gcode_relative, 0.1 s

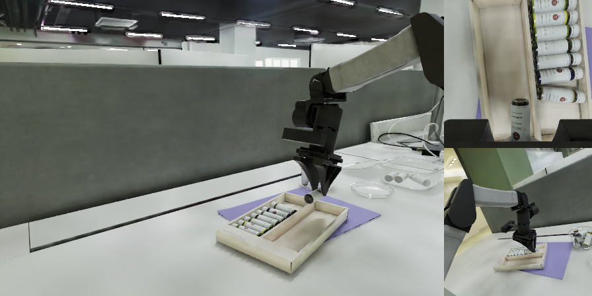R 464 -39 76, -2 32 -95, 99 11 2, 20. Camera 56 535 330, 80 -56 -21, -57 -82 -3

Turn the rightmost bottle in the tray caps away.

G91 G1 X-0.3 Y0.2 Z-5.7 A0.0 B0.0 C0.4 S7.6
